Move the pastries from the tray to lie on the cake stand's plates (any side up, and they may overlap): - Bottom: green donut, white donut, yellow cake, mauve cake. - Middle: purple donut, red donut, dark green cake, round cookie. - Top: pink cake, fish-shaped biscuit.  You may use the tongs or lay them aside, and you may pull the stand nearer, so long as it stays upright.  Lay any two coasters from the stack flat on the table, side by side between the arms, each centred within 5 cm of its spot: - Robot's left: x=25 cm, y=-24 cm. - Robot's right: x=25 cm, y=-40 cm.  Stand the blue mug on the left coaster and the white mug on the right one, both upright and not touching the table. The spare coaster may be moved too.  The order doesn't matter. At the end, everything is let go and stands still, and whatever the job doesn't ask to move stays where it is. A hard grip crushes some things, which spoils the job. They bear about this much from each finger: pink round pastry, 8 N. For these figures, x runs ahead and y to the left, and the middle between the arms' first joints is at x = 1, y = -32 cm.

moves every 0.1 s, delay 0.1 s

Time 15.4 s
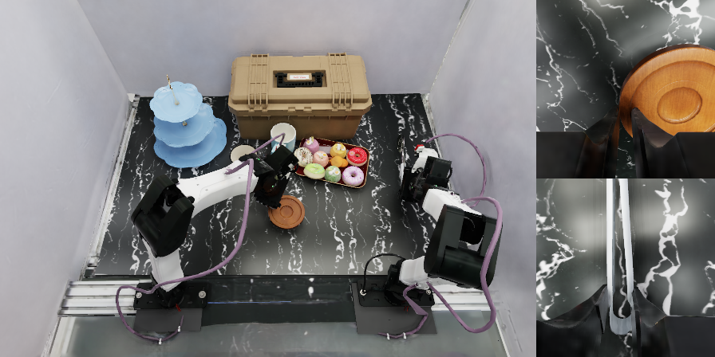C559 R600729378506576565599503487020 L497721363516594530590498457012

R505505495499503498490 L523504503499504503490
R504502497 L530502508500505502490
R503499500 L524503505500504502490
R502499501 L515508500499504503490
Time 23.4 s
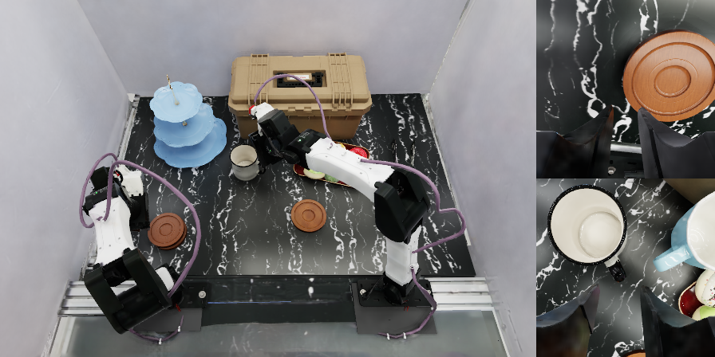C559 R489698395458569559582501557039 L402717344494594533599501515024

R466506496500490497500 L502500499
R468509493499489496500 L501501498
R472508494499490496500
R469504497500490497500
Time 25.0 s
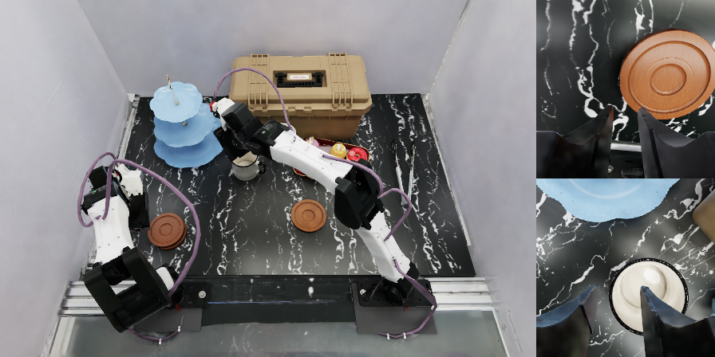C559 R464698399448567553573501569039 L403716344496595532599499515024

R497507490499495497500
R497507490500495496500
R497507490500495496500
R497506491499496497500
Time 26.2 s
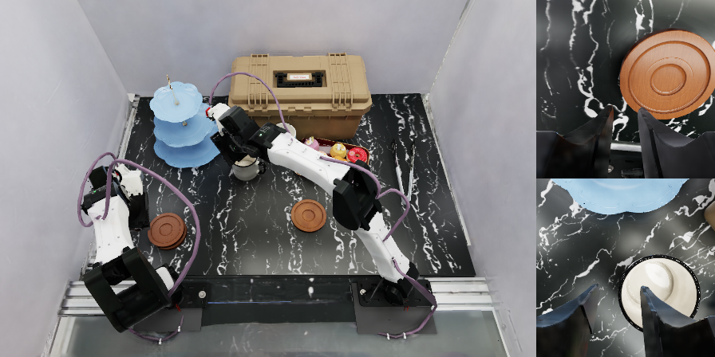C559 R463700396448569550569500573039 L403716344496595532599499515024

hold
R499509499 L499509501
R498518497 L497517501
R497516498 L498517501
R495509500502501503500 L499522499
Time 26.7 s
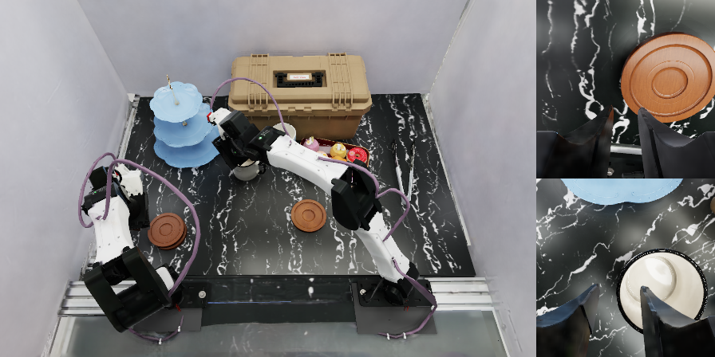C559 R464707395450572548569499573039 L403718345495594533599500516024

R491500503504501505500 L500521500
R491503503504501505500 L500521500
R492501502503501504500 L500518500
R491498503504501505500 L499515501
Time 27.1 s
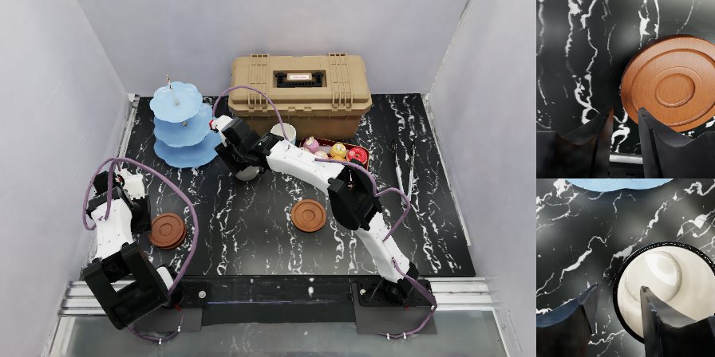C559 R465712395450573547569499573039 L403722344495594533599499516024

R491496503504501505500 L499513501
R492499502503501504500 L500513499
R493498502503501504500 L501512498
R492494502503501504500 L501514498
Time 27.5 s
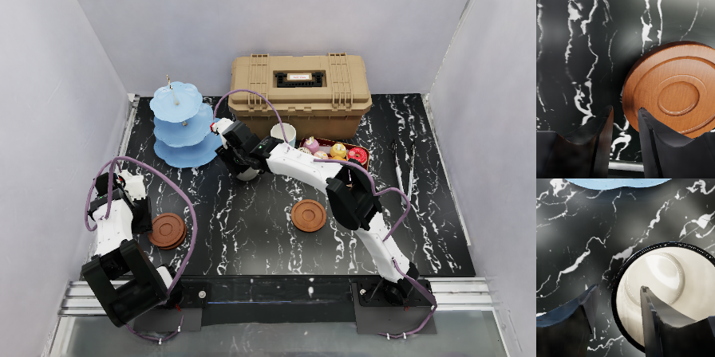C559 R464715395450572548569499573039 L402724345495594533599500516024

R493494501503501504500 L501515498
R493492501502501503500 L501514498
R493492501502501503500 L502511497
R493491501502501503500 L501508498
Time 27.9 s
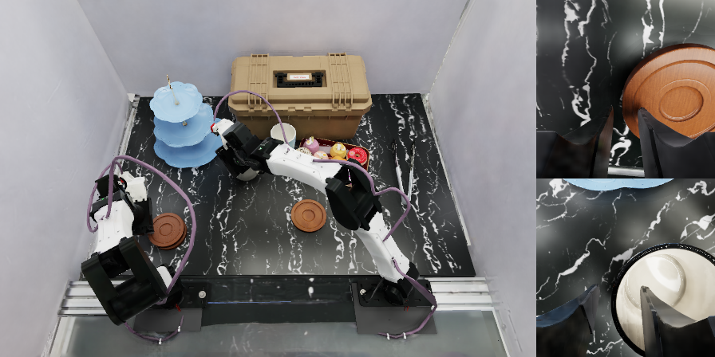C559 R464715395449571548569500573039 L402726345495594533599500516024

R493491501502501503500 L501507497
R494491502502501503500 L502507497
R495491503502501503500 L502507497
R497492504502501502500 L502506497
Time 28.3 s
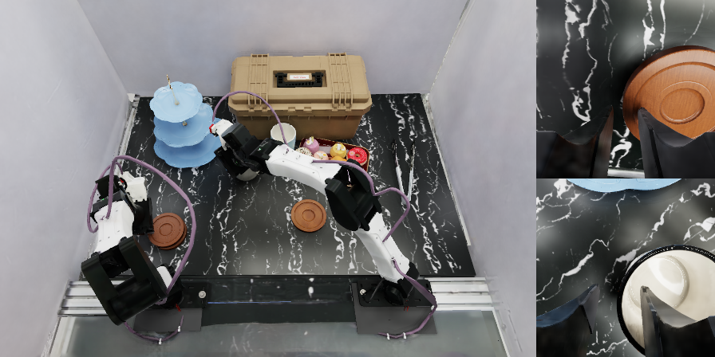C559 R463715394448571548568500573039 L402727345495594533599500516024

R498493504 L501504498
R499494503 L501504498
R499495503 L501504498
R500497501 L501504498
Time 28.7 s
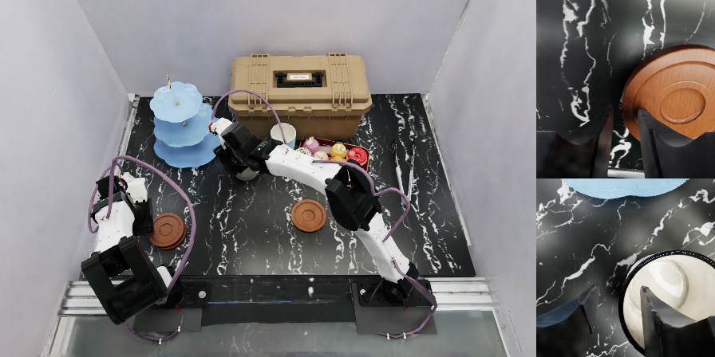C559 R462714395448569549569500573039 L402727345495594533599500516024

L501504498
L501504498
L501504498
L501504498
L501504498
L501504498
R501500500500500500462 L501504498499501500476
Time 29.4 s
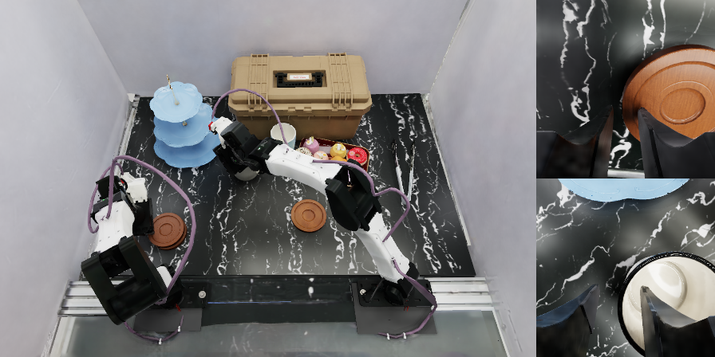C559 R462713395448569550569500572039 L402727345495594533599500516024

R501500500500500500462 L501504498499501500476
R501500500500500500477 L500504497499500500485
R500500499500500500494 L500504497499500500489
R501500500500500500494 L500504497499500500489
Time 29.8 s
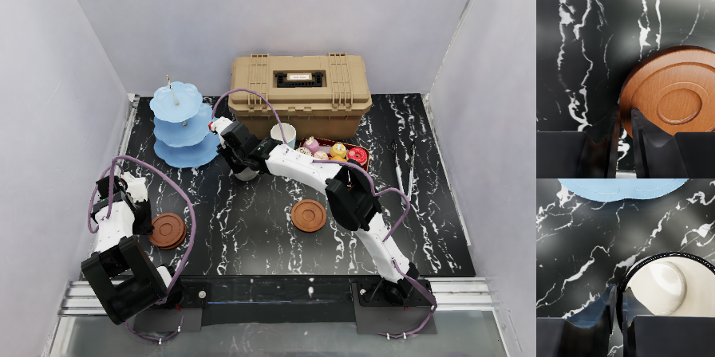C559 R462713395448569550569500572008 L403727345496594534599498516011

R501500500500500500494 L500504497498500501489
R501486500 L499493496
R500472499 L499482496
R500462499 L500474497
R498453501 L500466497
R497461503502499502494 L500470500
R498475502 L501477500
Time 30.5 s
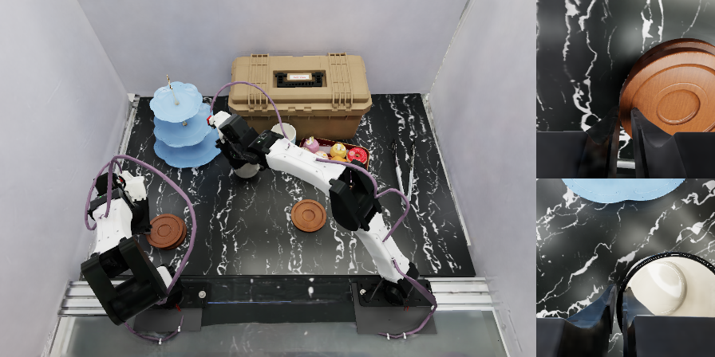C559 R463707395449571549570500572008 L402725344496595531599499516011

R499489501 L502485499
R500495500 L502487500
R498493502 L501487502
R496491503502499503494 L500488503
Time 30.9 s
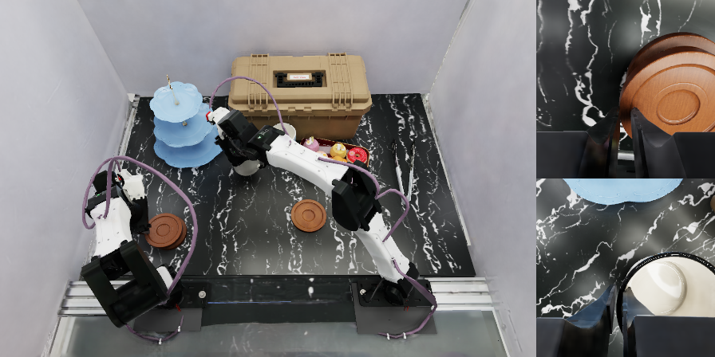C559 R463703395450572549570500572008 L402721344496595531599499516011

R496491504503499503494 L499491502
R496491504503499503494 L500496501
R496491503503499503494
R496492503502499503494
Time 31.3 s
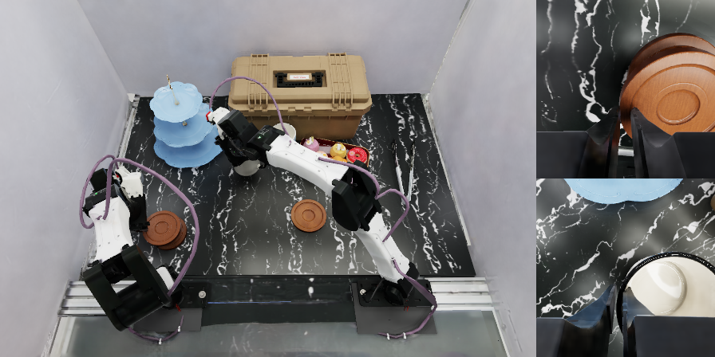C559 R463703395450572549570500572008 L402719344495595532599500516011

R496492503502499502494
R497493503
R498494502
R500499501
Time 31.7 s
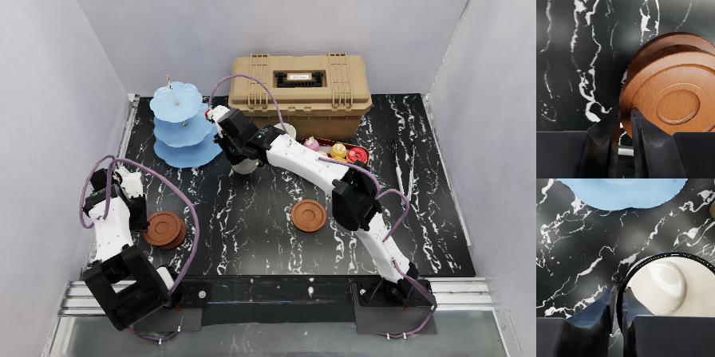C559 R462701395448569549569501572008 L402719344495595532599500516011

R501503500
R502504500
R502504500
R502504499
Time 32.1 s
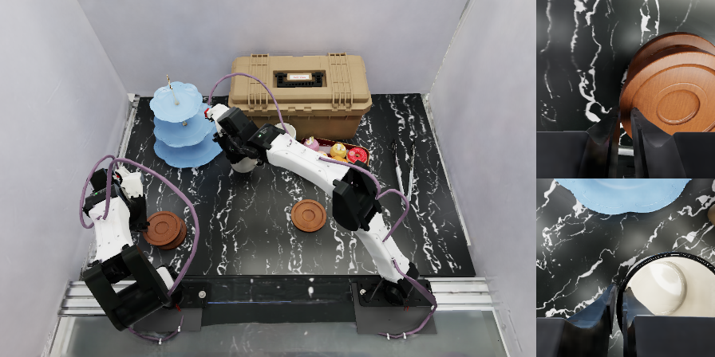C559 R462700395447569550569500573008 L402719344495595532599500516011

R501504499
R501504499
R501503499
R501504499
R501503499
R509504489500499500494
R517503478500497500494
R526501467500496500494
R528482463502494503494
R522463465506493508494
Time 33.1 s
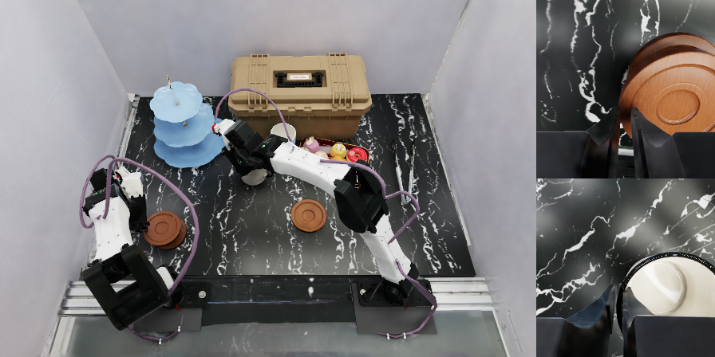C559 R470712389453576544568499574008 L402719344495595532599500516011

R519457468507492510494
R521463469507492509494
R524475468505492507494
R529486468503492504494
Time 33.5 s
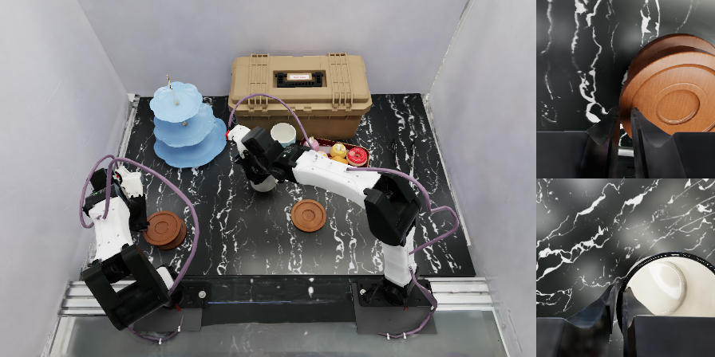C559 R479704379446572544563500578008 L402719344495595532599500516011

R531490469502492503494
R532489472502492504494
R533487473503493504494
R534486474503493505494
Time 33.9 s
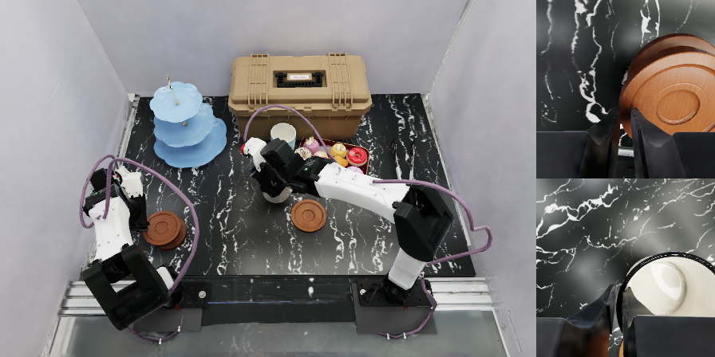C559 R490704368443572539557501582008 L402719344495595532599500516011

R535488476503493504494
R536491475502493504494
R536494473502492503494
R535497471501492502494
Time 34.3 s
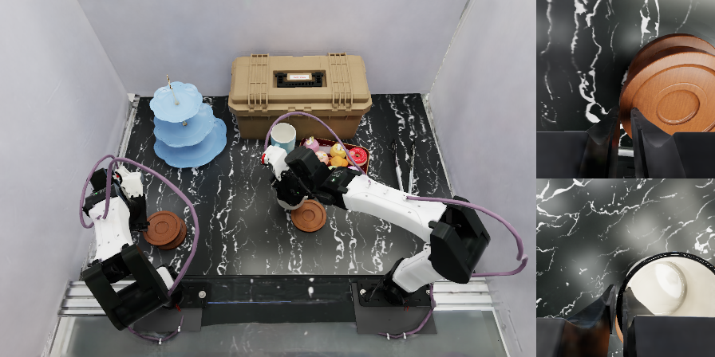C559 R500702362440570538553500585008 L402719344495595532599500516011

R533502471500492501494
R530506473499493500494
R526512476498494499494
R518518482497495498494
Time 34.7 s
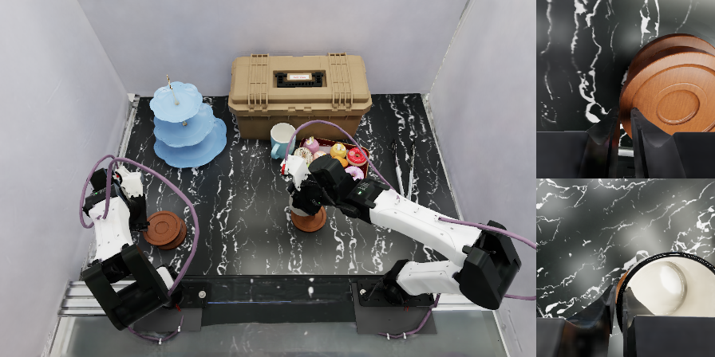C559 R511700354435567536548499588008 L402719344495595532599500516011

R510521488497496499494
R505521493498497499494
R502518496
R499511499
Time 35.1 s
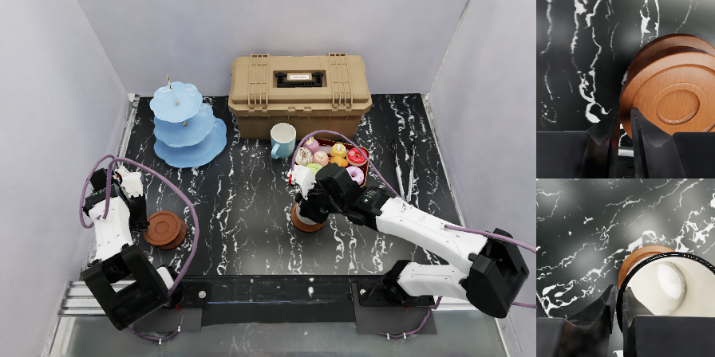C559 R515706350436570532545500589008 L402719344495595532599500516011

R497507501
R497508501
R498510500
R498511499
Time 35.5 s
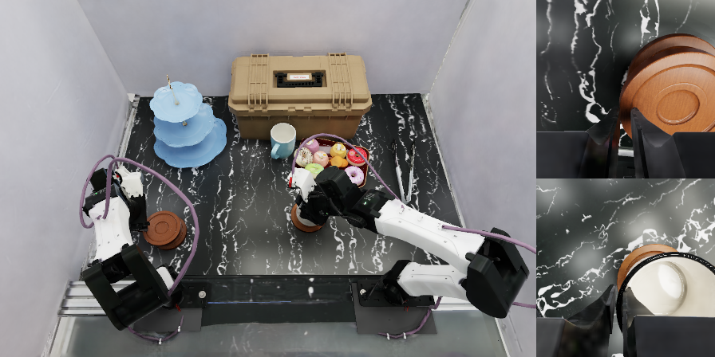C559 R515708350436569533545500589008 L402719344495595532599500516011

R498509499
R498506500
R498504500
R498504500
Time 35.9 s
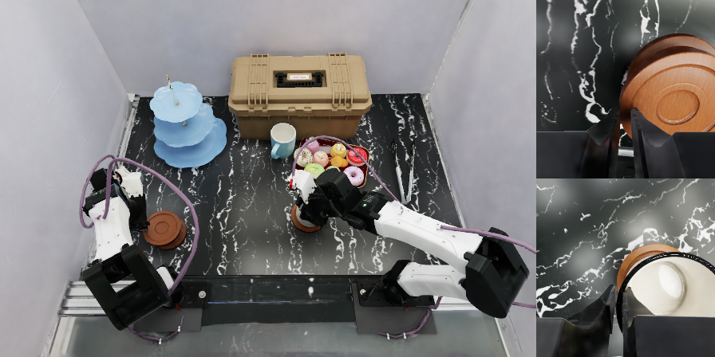C559 R516709350435569533545499589008 L402719344495595532599500516011

R498505499
R498505499
R499505499
R500504499
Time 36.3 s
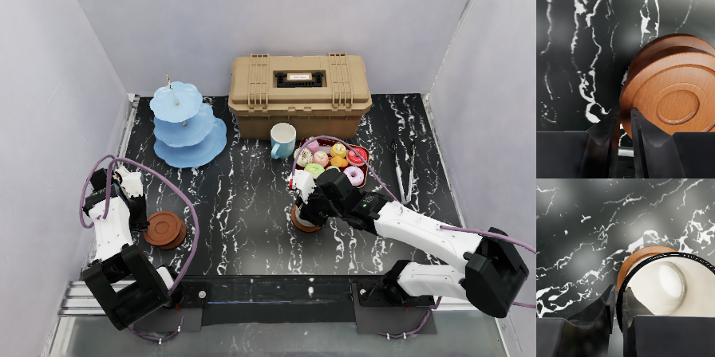C559 R515709350435568533544500590008 L402719344495595532599500516011

R500503500
hold
hold
hold
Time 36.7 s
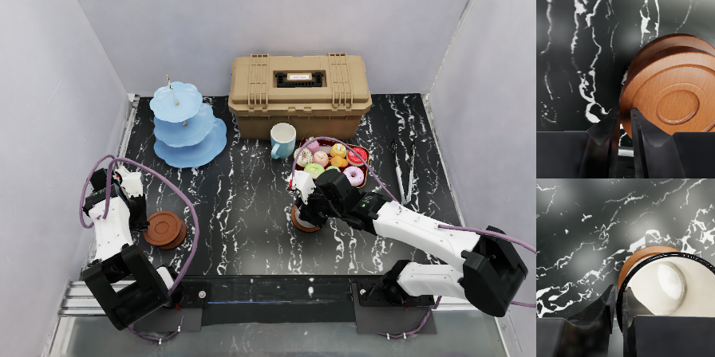C559 R515710350434569532544500590008 L402719344495595532599500516011

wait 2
L515501503500502500490
L529502506
L542502508500504500490
L544503506
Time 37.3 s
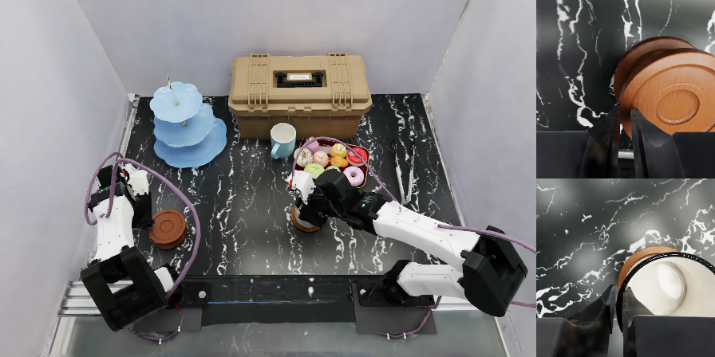C559 R515710350434568532544500590008 L408718347497594533599499511010

L542506503499498501490
L529508499498496501490
L528509499498495501490
L529509500499495502490
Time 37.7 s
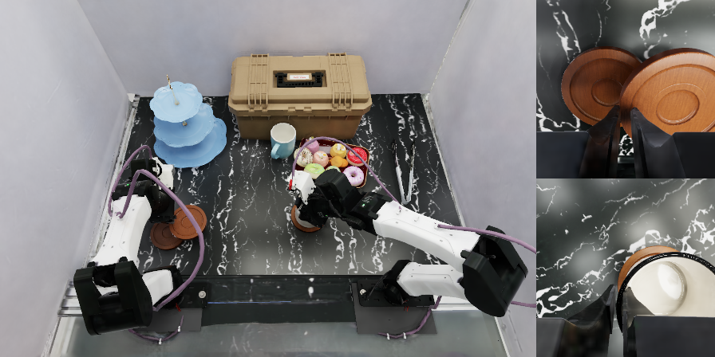C559 R515710350434568532544500590008 L422718350501594534600498503010

L537509503499497502490
L529510501498497502490
L527509503498496503490
L527507506500495503490
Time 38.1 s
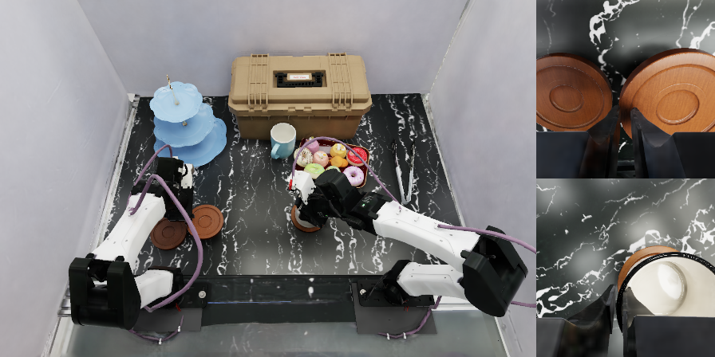C559 R515710350434568532544500590008 L434719351503595532600497500010

L535504510501497503490
L528501511503497502490
L528499515504496502490
L530499515504496502490
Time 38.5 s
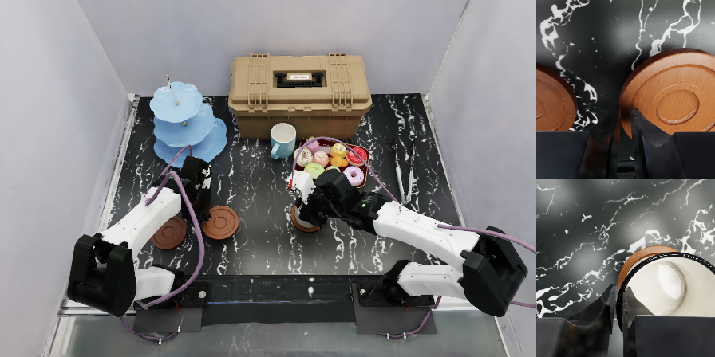C559 R515710350434568532544500590008 L445721352503595529600498496010

L536500515503498503490
L530500513503498502490
L528500513503497502490
L529500513504497502490
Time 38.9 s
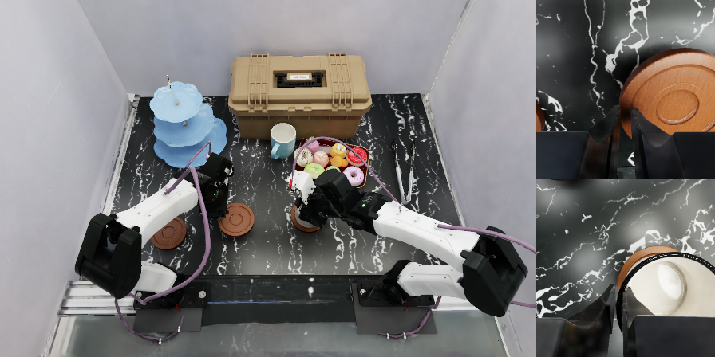C559 R515710350434568532544500590008 L457722355504595529600497494010

L535500514504499503490
L530501511503499503490
L524503511503498503490
L518505511503497503490
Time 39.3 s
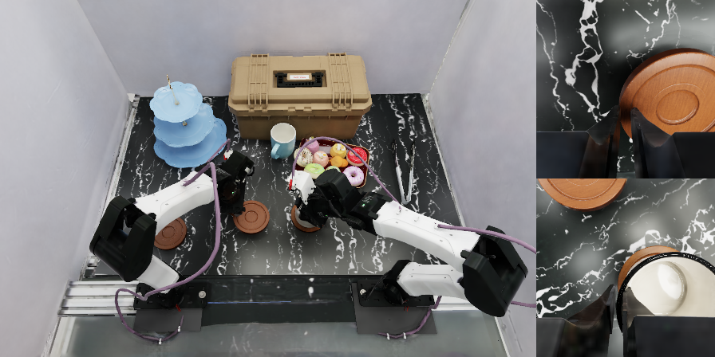C559 R515710350434568532544500590008 L469722358505595529600498491010

L516507510504498503490
L515507508504499502490
L508508507504498502490
L503507507504497502490
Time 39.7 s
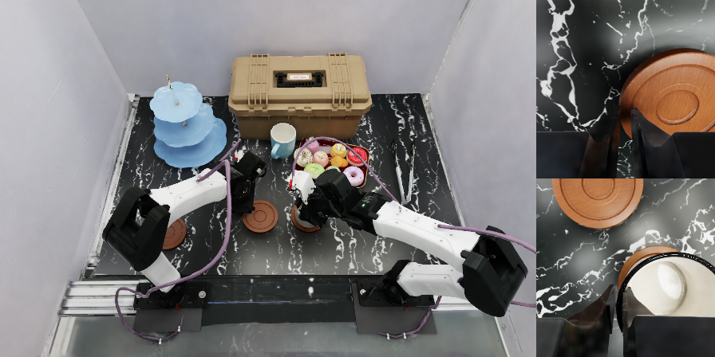C559 R515710350434568532544500590008 L475725359505596529600498490010

L499508507504497502490
L497509506504498503490
L496511504503498503490
L494513502502498504490
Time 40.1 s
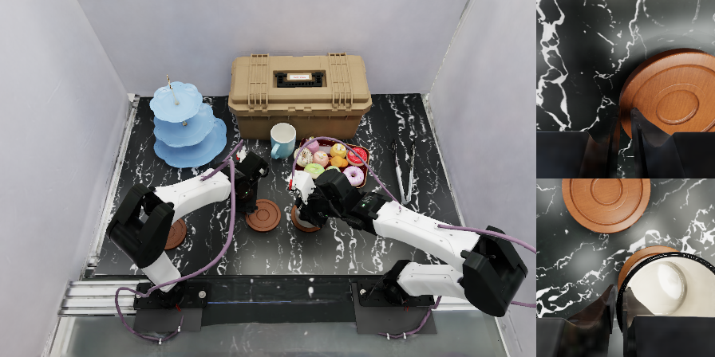C559 R515710350434568532544500590008 L476726360506595530600497491010

L493514500502498504490
L491512498501498504490
L491510497501498504490
L491508498501498504490
